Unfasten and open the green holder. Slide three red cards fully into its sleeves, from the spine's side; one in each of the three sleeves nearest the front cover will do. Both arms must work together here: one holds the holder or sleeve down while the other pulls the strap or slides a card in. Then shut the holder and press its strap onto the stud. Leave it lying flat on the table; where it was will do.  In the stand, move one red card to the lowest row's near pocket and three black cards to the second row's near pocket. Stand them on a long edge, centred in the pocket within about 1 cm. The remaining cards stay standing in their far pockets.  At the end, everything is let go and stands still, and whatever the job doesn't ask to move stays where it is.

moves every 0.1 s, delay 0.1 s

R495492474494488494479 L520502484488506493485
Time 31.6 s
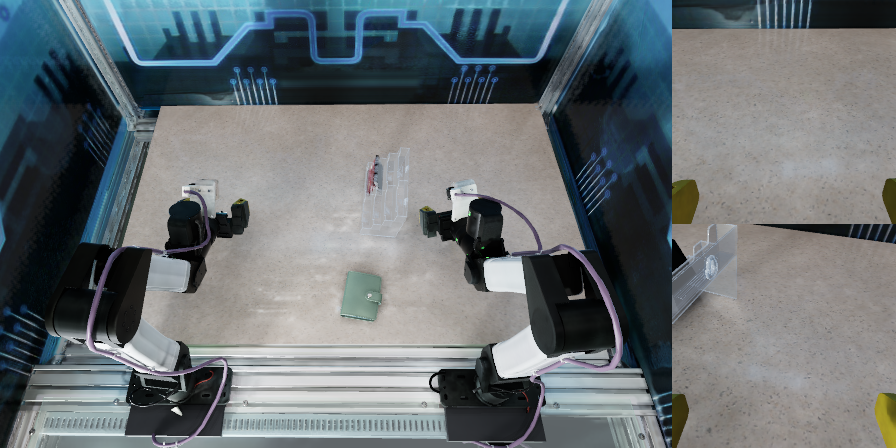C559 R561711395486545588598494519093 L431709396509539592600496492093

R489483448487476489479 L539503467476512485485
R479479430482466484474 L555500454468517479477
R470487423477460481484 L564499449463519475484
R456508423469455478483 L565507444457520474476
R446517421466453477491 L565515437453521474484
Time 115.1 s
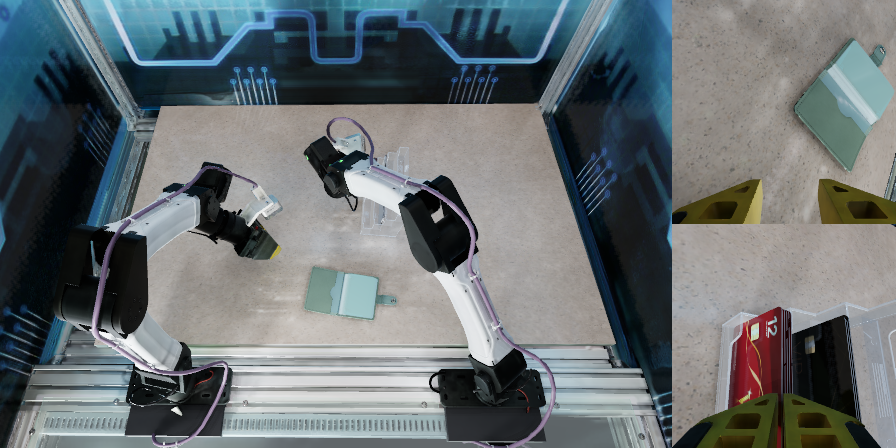C559 R520717421545564562585449492001 L465710365569573499548454425029

R500504497
R500504497
R500504497
R500504497
R500504497
R500504497
R500504497
R500504497
R500500497
R501497498
R502492498
R503487498
R503482498
R504477498
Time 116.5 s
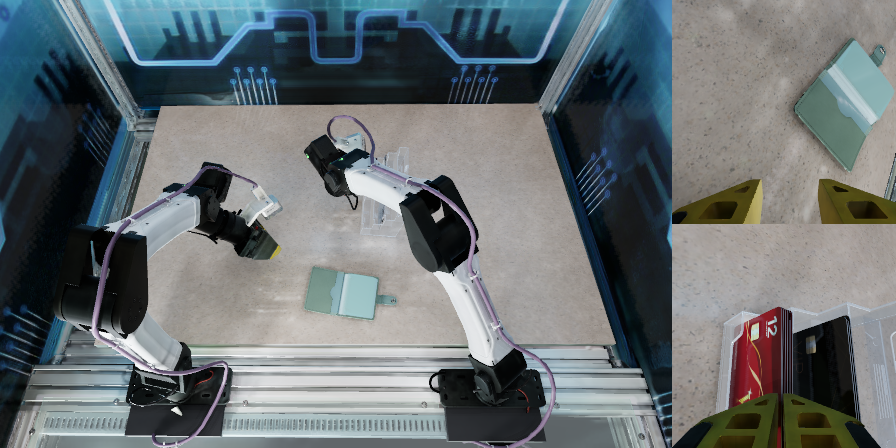C559 R520717421543566561586450493001 L465710365569573499548454425029

R505471498
R505466499
R506461500503501499499
R506455502504501499499
R506457503506501499499
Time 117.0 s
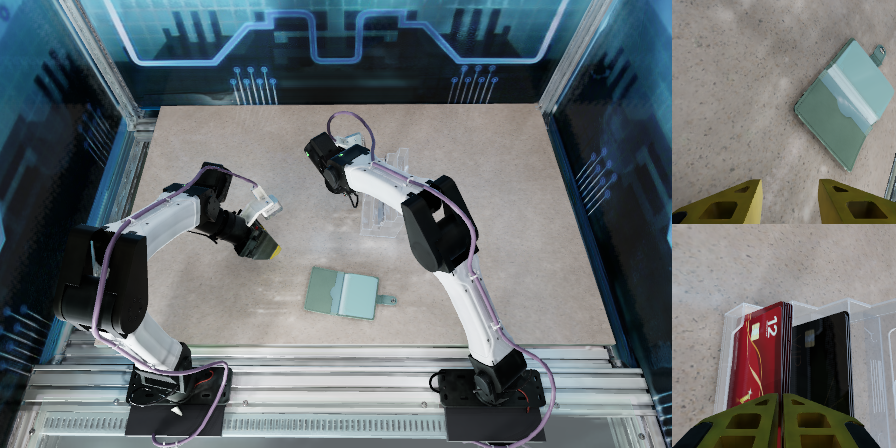C559 R520716419543569558586449497001 L465710365569573499548454425029

R506460504507501500499
R506464504507501500499
R506464504507501500499
R506464504507501500499
R506464504507501500499
R506464504507502500499
R505466504507502500499
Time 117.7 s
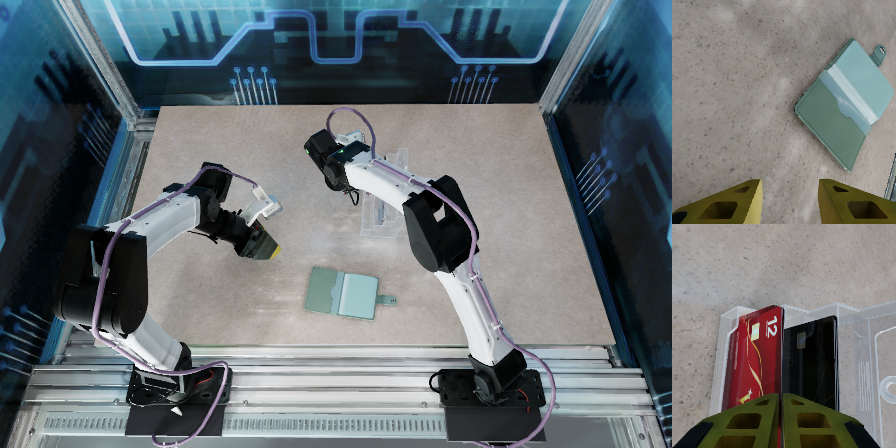C559 R520714419543570557586449498001 L465710365569573499548454425029

R504472504507502500499
R502482504505501500499
R501494502
hold
R499503501
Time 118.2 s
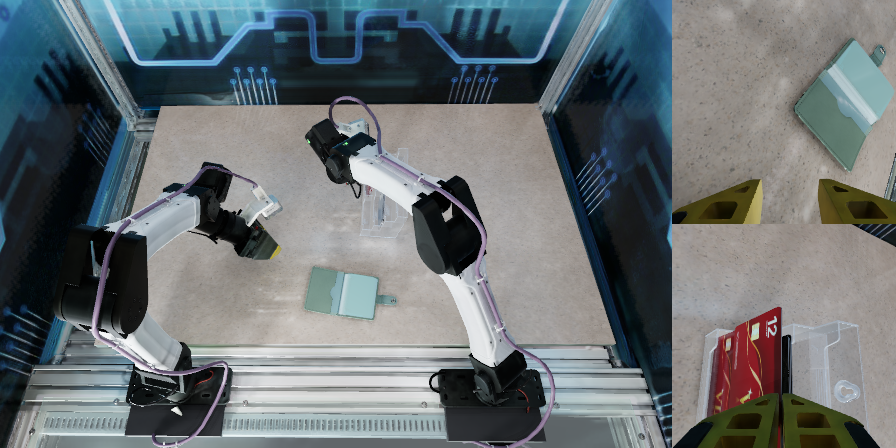C559 R521705420544566561586449494001 L465710365569573499548454425029

R499503501
R499504501
R499504501
R499504500
R499504500
R500504500
R499503500
R499503500
R499503500
R500503500
R499503500
R500503500
R499501490
R499500480500501501500
R498501467
R497497458
R493490457503501502500
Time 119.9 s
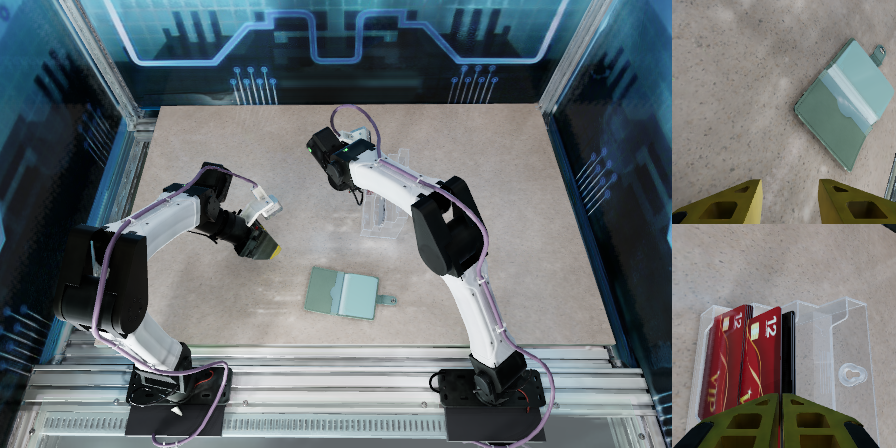C559 R523709415546567558585447495001 L465710365569573499548454425029

R493487462504501503500
R497489469504502503500
R501492478504502502500
R502493481503502501500
R501493482503502501500
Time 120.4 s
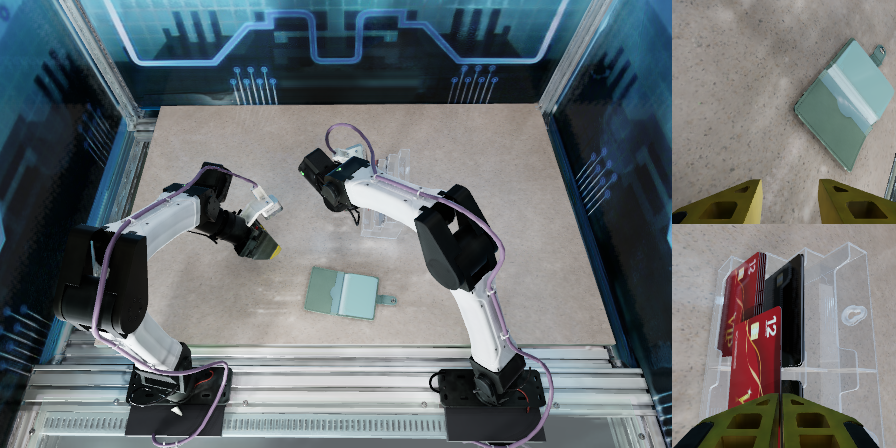C559 R520708404544567559586448495001 L465710365569573499548454425029

R500492481503502501500
R500491481503501501500
R501491482
R503492482
R503492482
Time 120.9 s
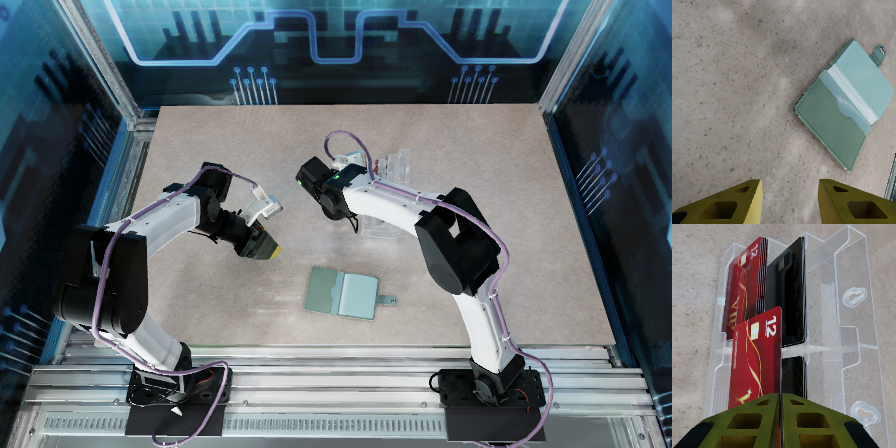C559 R519708400544567560586449494001 L465710365569573499548454425029

R503493483
R502492486
R503492488
R504493489
R505493490
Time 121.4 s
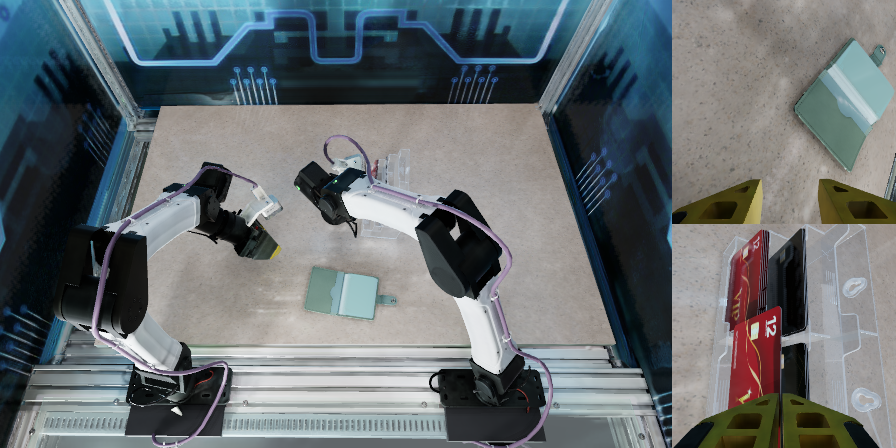C559 R519708398543567560586450493001 L465710365569573499548454425029

R505493490
R505492490
R503493492
R502495495
R502500497
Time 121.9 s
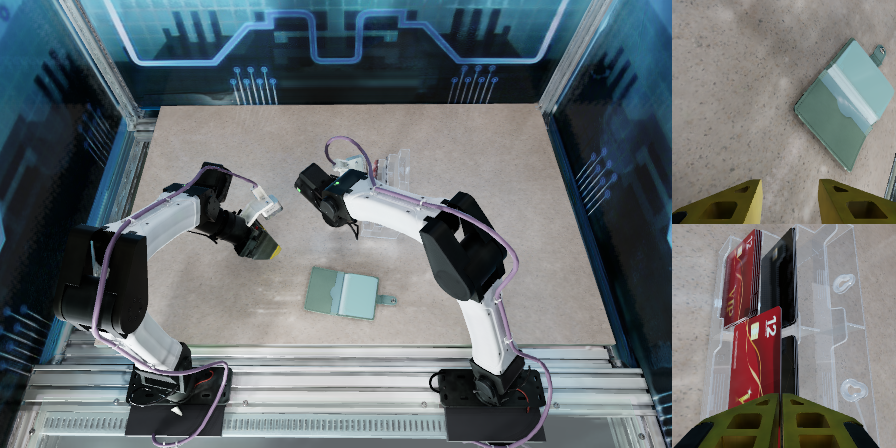C559 R519706396544566561586450492001 L465710365569573499548454425029

R502502498
R501502499
hold
hold
hold
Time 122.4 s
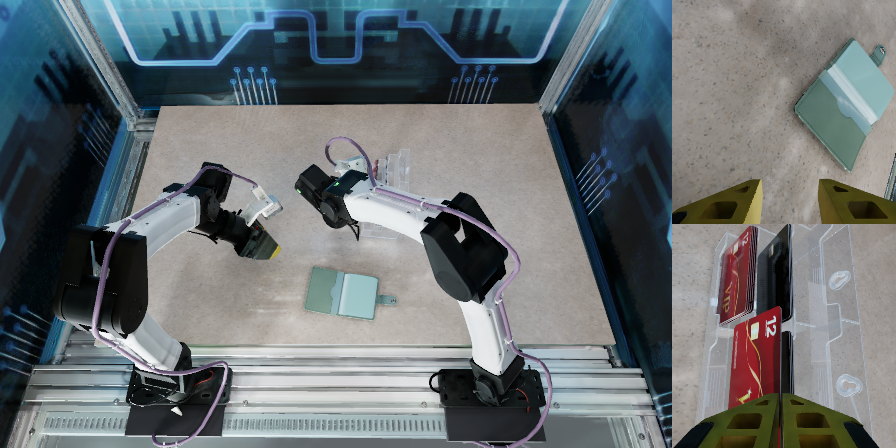C559 R520706395544566561586449492001 L465710365569573499548454425029

R500504499
R501507498
R501511498
R499512499
R495512502502500503500
R494513504502500503500
R492514506503500503500
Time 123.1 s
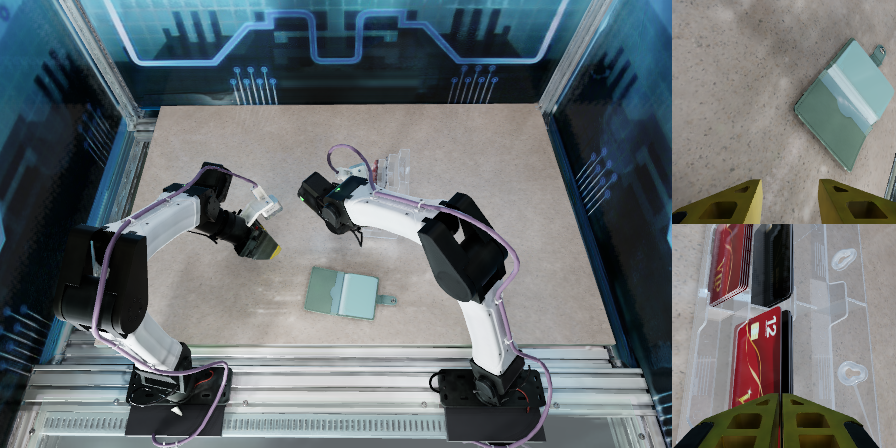C559 R522710393546566559584447494001 L465710365569573499548454425029

R492515506502500503500
R493517505502500503500
R493519505
R494521504
R493522504
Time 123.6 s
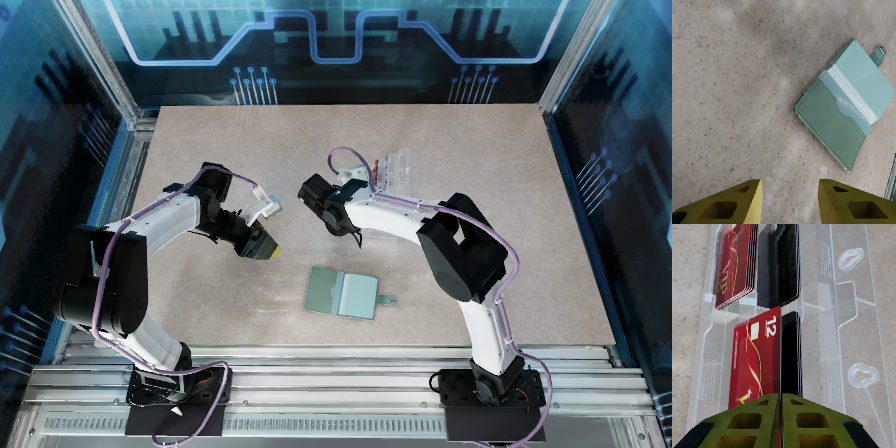C559 R522711393545566560585448492000 L465710365569573499548454425029

R493522504
R493521504
R494520503
R495520502
R495519502
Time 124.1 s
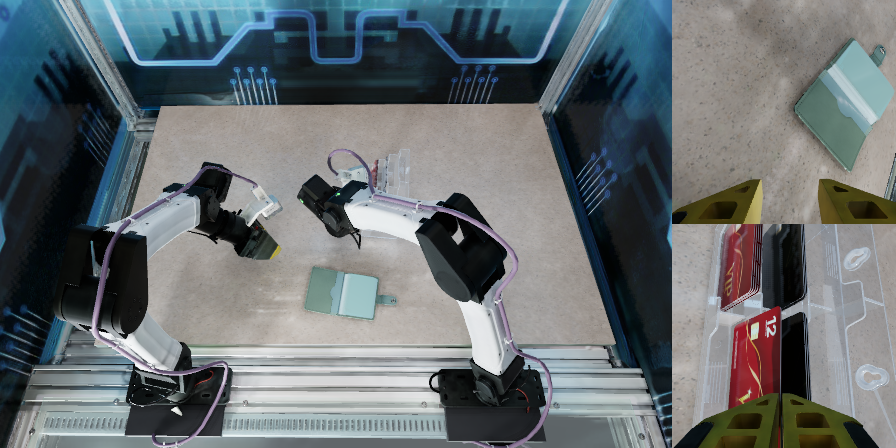C559 R521712394544566561586450492000 L465710365569573499548454425029

R497516502
R498509502
R498503501
hold
hold
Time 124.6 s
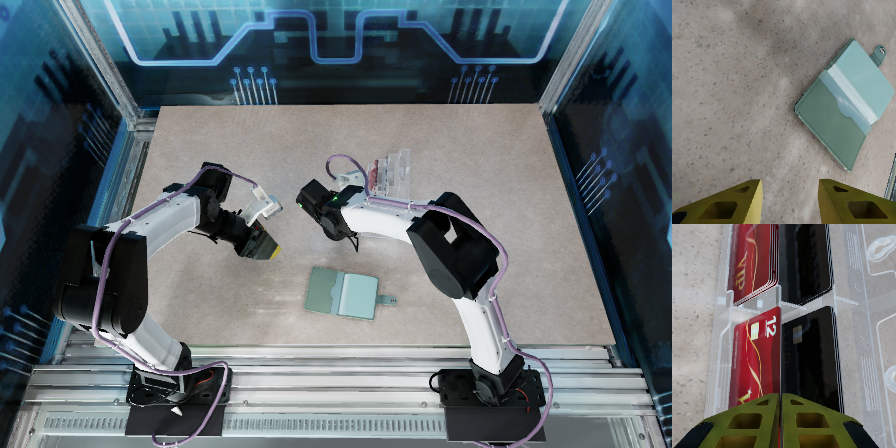C559 R520716394544566561586449492000 L465710365569573499548454425029

hold
hold
R500502499
R500504499
R500504500499500500516
R500503500499500500516
R500502500499500500512
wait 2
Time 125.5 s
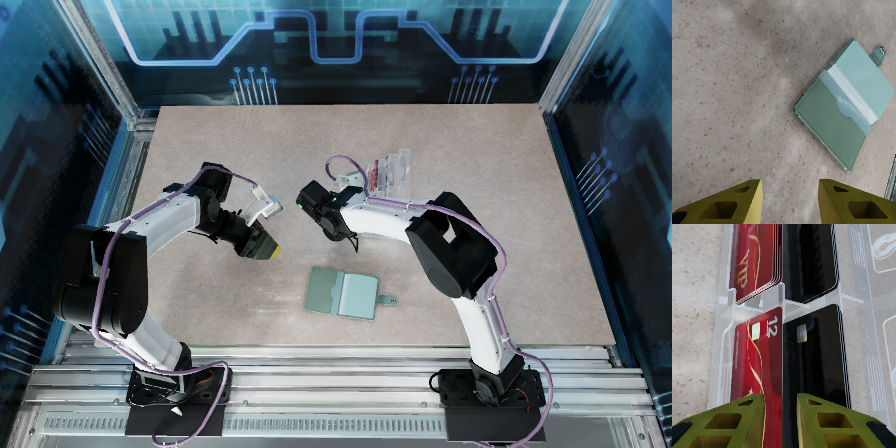C559 R520717394545566561586449492015 L465710365569573499548454425029

hold
R498496500
R497492500
R495487501500500501508
R494483501500500501508
R496485500500500500505
R497488499
R499491498
R499491499
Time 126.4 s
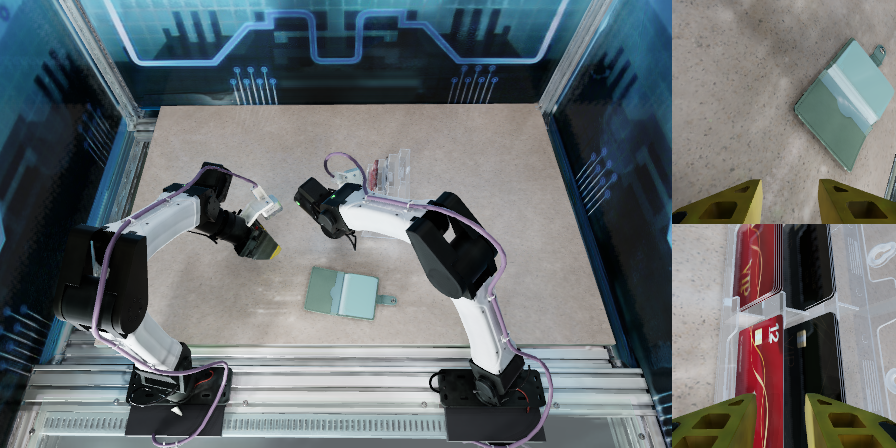C559 R519715395544566561586450492023 L465710365569573499548454425029

R499491500
R498491500
R498492500
R499494499
R500496499
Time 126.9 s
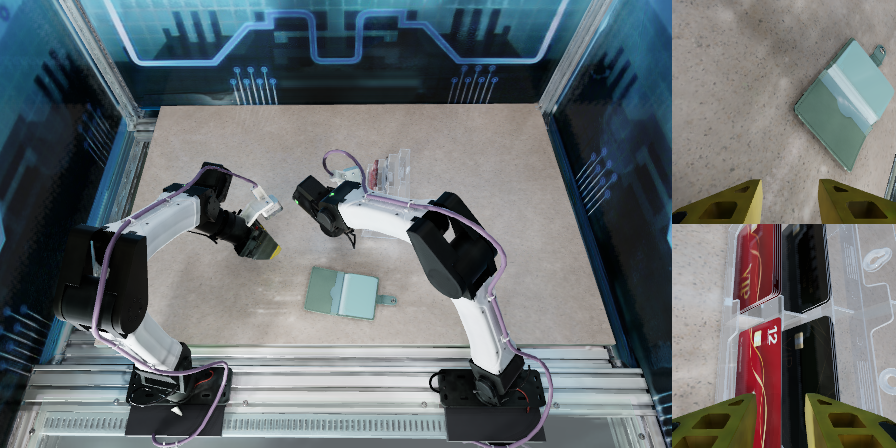C559 R518714395544566560586450492023 L465710365569573499548454425029

R501497500
R500497501
R500497501
R500497501
R500497501
R500497501
R500497501
R500498501
R500498501
R500498501
R500498501
R500498501
R500498501
R500498501
R500498501
R500498501
R499496511
R498494522
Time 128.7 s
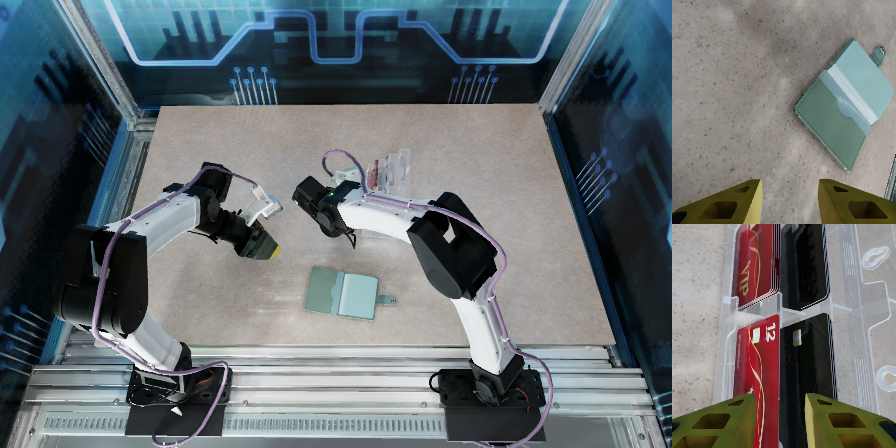C559 R518714394545566560586449492023 L465710365569573499548454425029

R497494531
R502501536
R507515536496499496500
R507525535494498494500
R504527524493497494500
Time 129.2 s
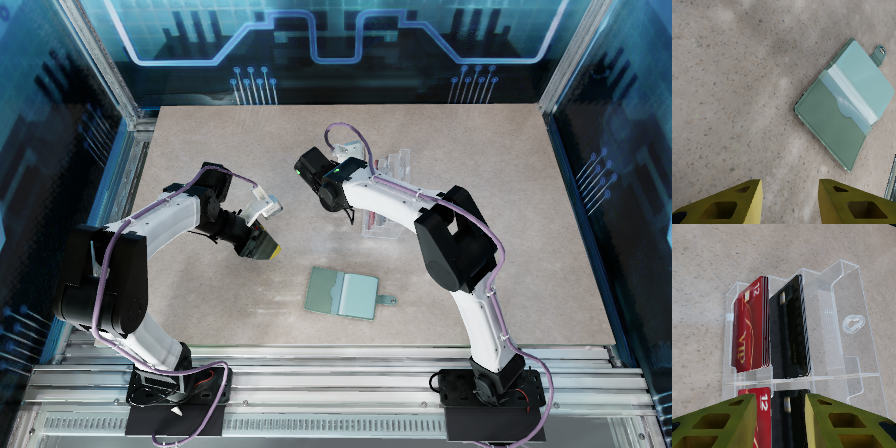C559 R518705406542564564588454488023 L465710365569573499548454425029

R501524523494497496500
R499521522495497497500
R499521523496498498500
R502523520495498498500
R503528514495498497500
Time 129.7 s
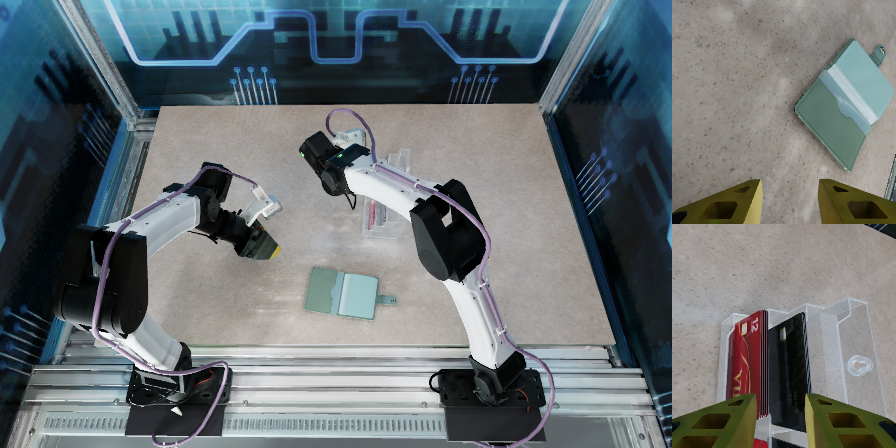C559 R519706416544565563587452489023 L465710365569573499548454425029

R503530510495498497500
R502531509496498498500
R501530509496499499500
R500532507496499499500
R500535505496499498500
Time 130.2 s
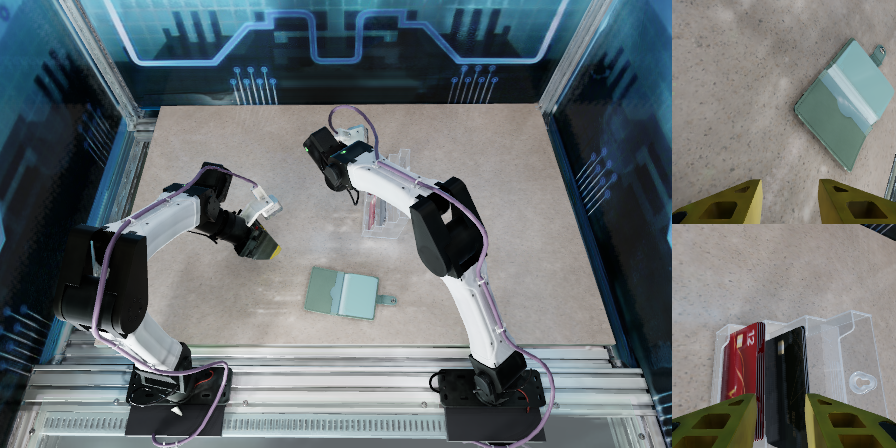C559 R521707418544565562587451490023 L465710365569573499548454425029

R499534504496499498500
R499531503496499498500
R500530502496499498500
R500529502496499498500
R500528502496499498500
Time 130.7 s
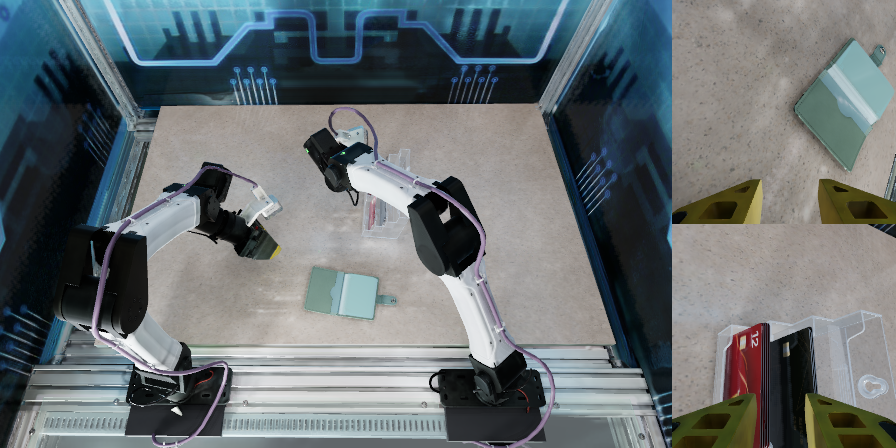C559 R520709419544565563587451490023 L465710365569573499548454425029

R501529501496499498500
R502526500496499498500
R502517500497499499500
R502508499
hold
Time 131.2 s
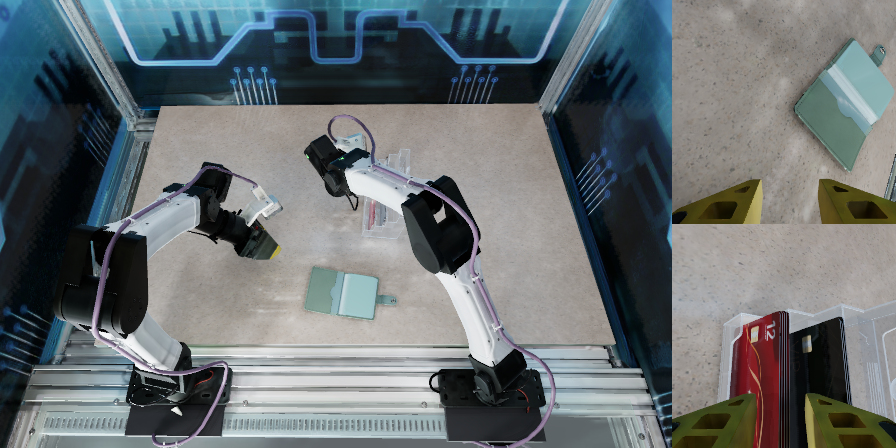C559 R520716420544566561586450493023 L465710365569573499548454425029

hold
hold
hold
R500498500
R500498500
R500498500
R500498500
R500498500
R500498500
R500498500
hold
R500498500
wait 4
R500498500500500500494
R500498500500500500494
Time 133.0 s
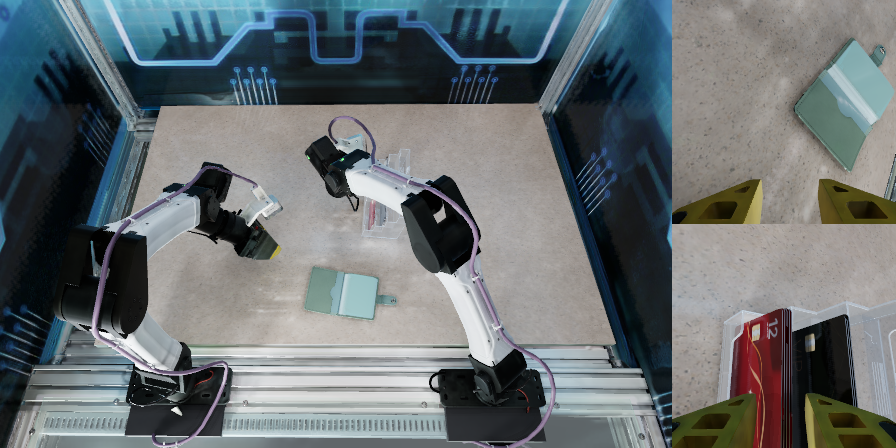C559 R521717420544566561586450493022 L465710365569573499548454425029

hold
hold
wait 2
R500498500500500500492
R500498500500500500492
R499498500
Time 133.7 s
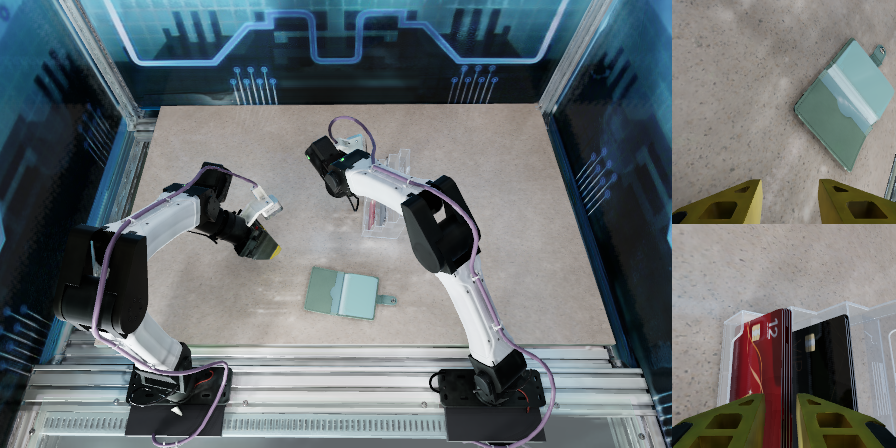C559 R521717420544566561586450493012 L465710365569573499548454425029

R499498501
hold
hold
R499501500
R500504500
R500507500
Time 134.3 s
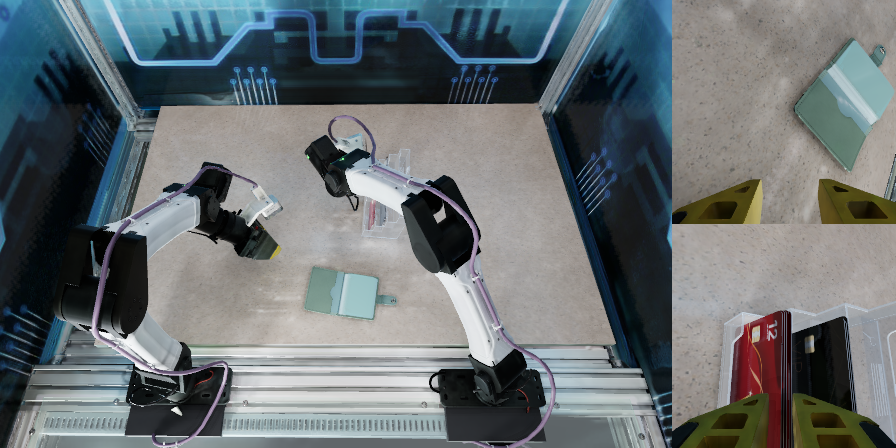C559 R520716420544566561586450493010 L465710365569573499548454425029

R500509500
R500509499
R500509499
R500509499
R500509499
R500509499
R500509499
R500509499
R500509499
R500509499
R500508499
R500506500
R500505500
R500503500
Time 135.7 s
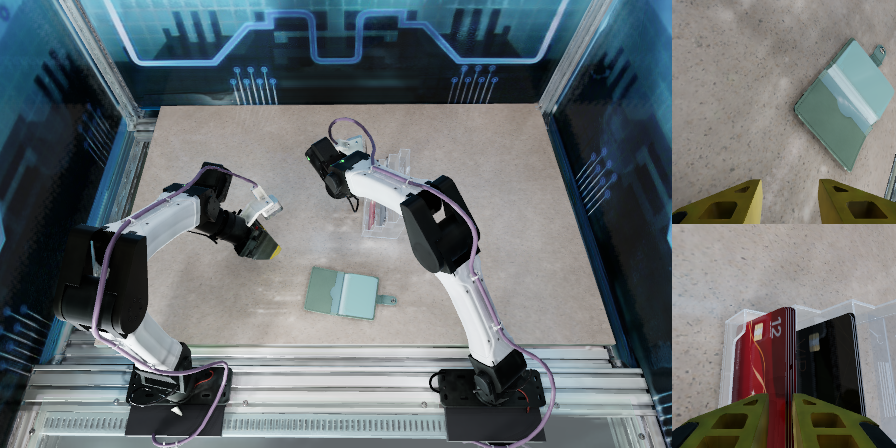C559 R521718420544566561586450493010 L465710365569573499548454425029

R500503499
R500503499
R500503499
R501503499
R501503499
R501503499
R501503499
R501503499
R500502499
R500502499
R500502499
R500502499
R500502499
R500502499
R501502499
R501502499
R501501499499500500489
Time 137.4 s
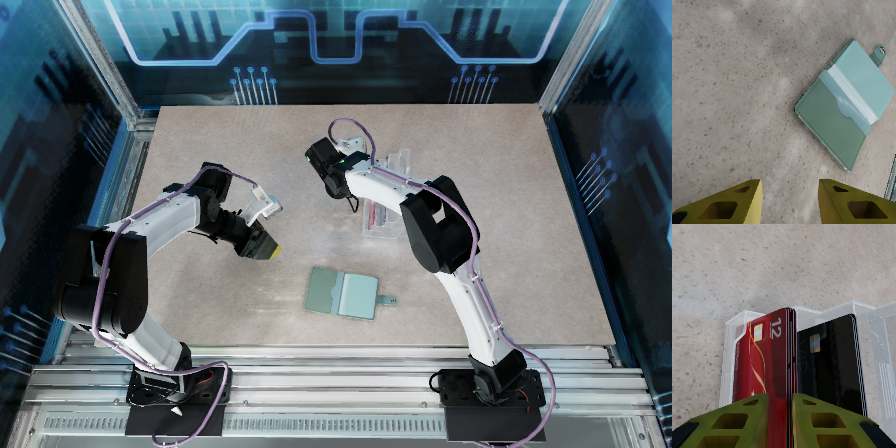C559 R520718420544566561586450492010 L465710365569573499548454425029

R501501499499500500489
R499502498
R499503498
R499504498
R499503498
R499503498
R499504498
R499503498
R499503498
R499503498
R499503498
R499503498498500501514
R500502498498500501512
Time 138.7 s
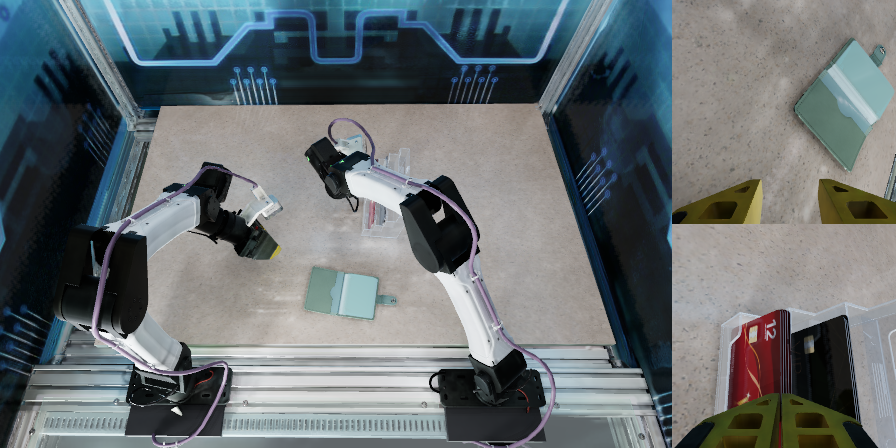C559 R521717420545564562586449491001 L465710365569573499548454425029

R500503498498500501509
R501501498
R501502498
R501501498
R501501498
R501501498
R501501498
R501501498
R501501498
R501501499
R501501499
R501498499
R501494499
R501491499
R501488499
R501488499
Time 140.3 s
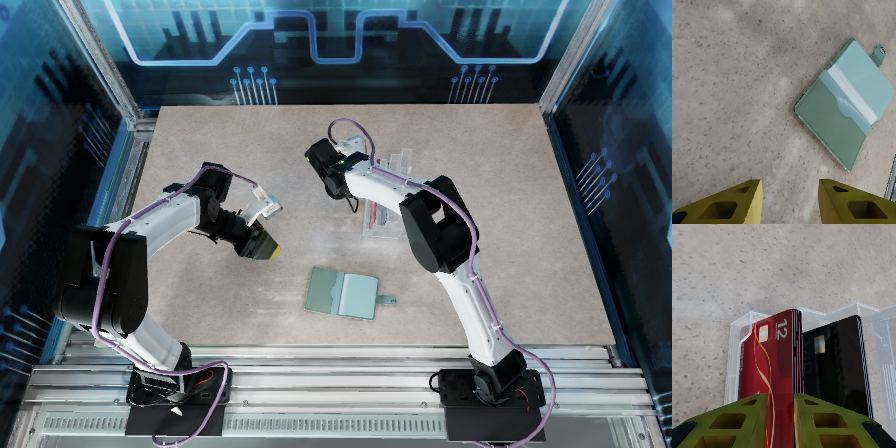C559 R521718420544565562586449492012 L465710365569573499548454425029

R501488499
R503488500499501500514
R505486501499502500514
R506488502500502500507
R505489505503503500500
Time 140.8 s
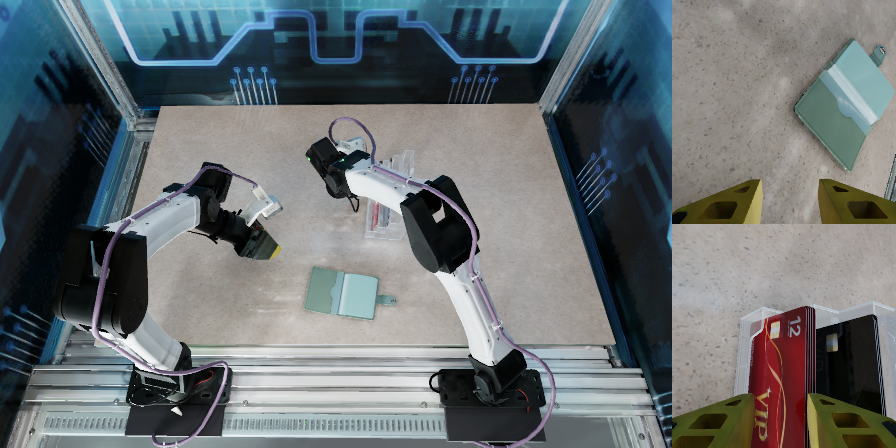C559 R521719419543569558586450495025 L465710365569573499548454425029

R504489506504502499500
R503489506504502499500
R504489506504502499500
R503489505504502499500
R504489506504502499500
R504489506504502499500
R503489505504502499500
R503489505504502499500
R503489505504502499500
R502490505504502499500
R500490505504501499500
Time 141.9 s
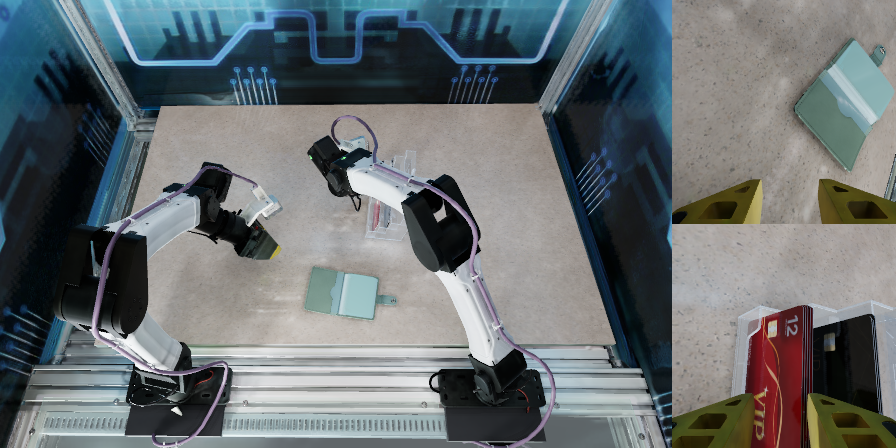C559 R522719419544569557586450494025 L465710365569573499548454425029

R497491504504500500500
R497494503
R496495502
R496496501
R497497501
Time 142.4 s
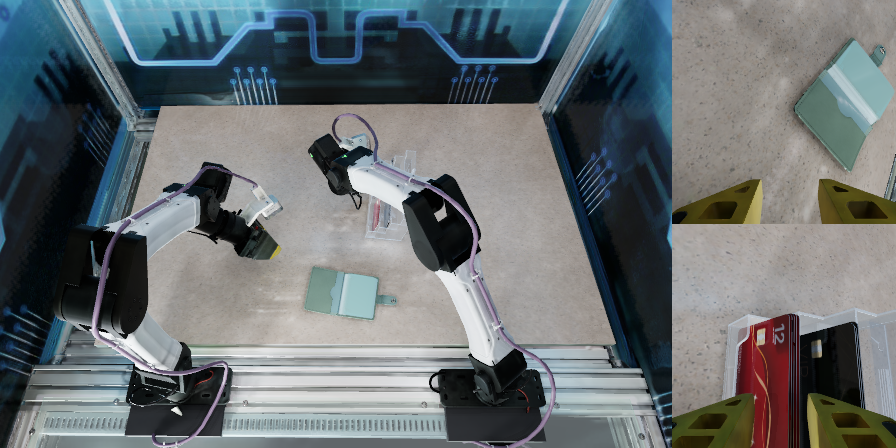C559 R523717420546567558585449492025 L465710365569573499548454425029

R498497501
R498497501
R498497501
R498497501
R499497501
R499498501
R499498500
hold
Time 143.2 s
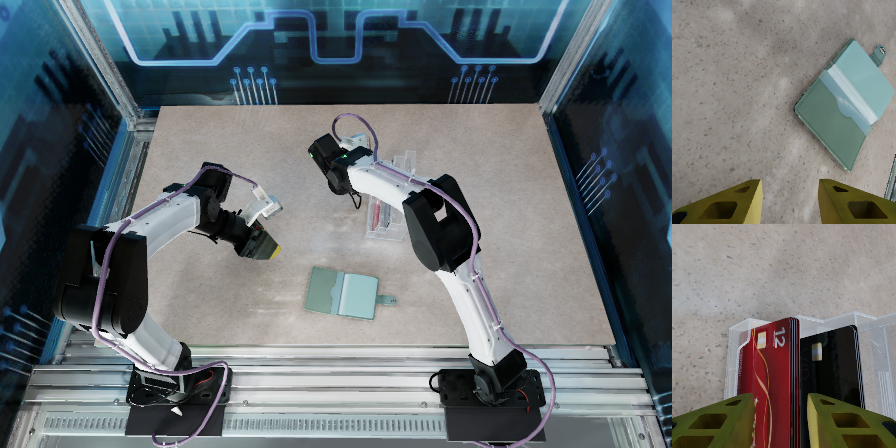C559 R523717420546567559586449491025 L465710365569573499548454425029

hold
hold
R503499498
R505499497
R505498497
R503494499
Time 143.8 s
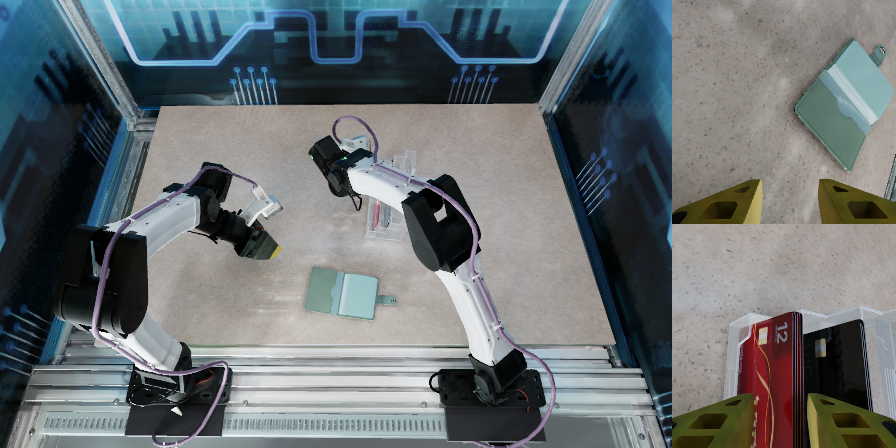C559 R523718420546567558586449492025 L465710365569573499548454425029

R500490501
R500490501
R500491500
R501491500
R501493500
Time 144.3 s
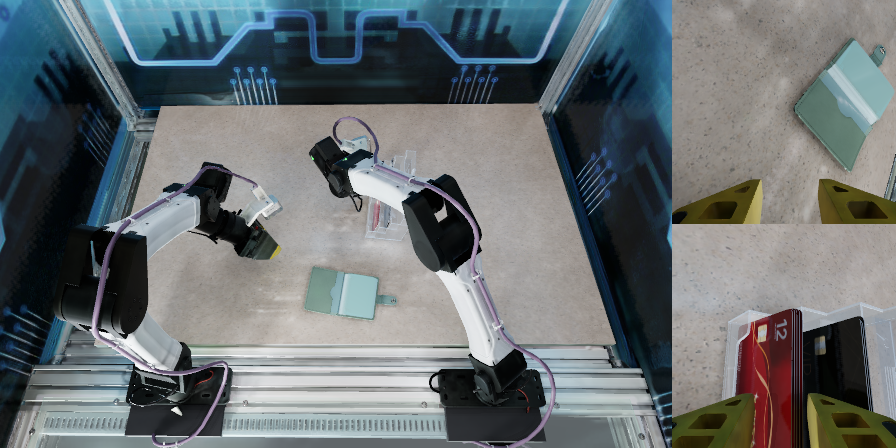C559 R523718419546567559586449492025 L465710365569573499548454425029

R500496500
hold
R500503499
R500503499
R500503499
R500502500
R500502500
R500502500
R500502500
R500502500
R500502499
R500502500
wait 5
R501501500499500500494
R501501500499500500494
